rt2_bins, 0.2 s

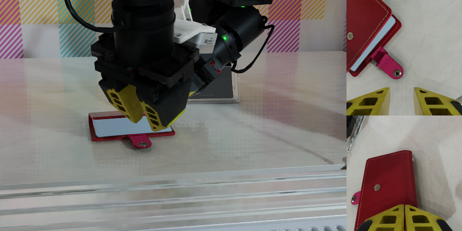R 236 0 31, -33 78 -53, 89 7 -45, 0. L 106 24 46, 37 -6 -93, -63 -75 -20, 22. Camera -373 65 197, 94 -14 -30, -14 -99 0

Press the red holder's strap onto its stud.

0 128 128 129 129 128 129 255 128 128 126 141 124 103 195
